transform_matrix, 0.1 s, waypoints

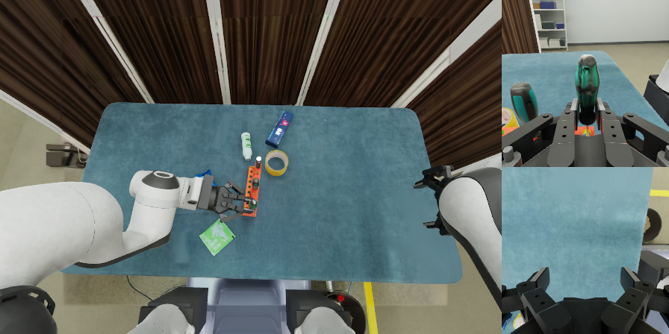R 352 -435 300, 0 0 -100, -100 -3 0, 85. L 370 -8 155, -11 -95 -30, -99 12 1, 20. Camera 242 -18 848, 34 1 -94, 2 -100 0
right matrix: 0.029 -1.000 -0.002 0.352 -1.000 -0.029 -0.003 -0.435 0.003 0.002 -1.000 0.300; gripper: 0.085
left matrix: -0.026 -0.993 -0.114 0.370 -0.303 0.117 -0.946 -0.008 0.953 0.010 -0.304 0.155; gripper: 0.020

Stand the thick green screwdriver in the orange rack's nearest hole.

right matrix: 0.024 -1.000 -0.003 0.352 -1.000 -0.024 -0.002 -0.435 0.002 0.003 -1.000 0.300
left matrix: -0.046 -0.993 -0.104 0.372 -0.290 0.113 -0.950 -0.007 0.956 -0.014 -0.294 0.139; gripper: 0.000
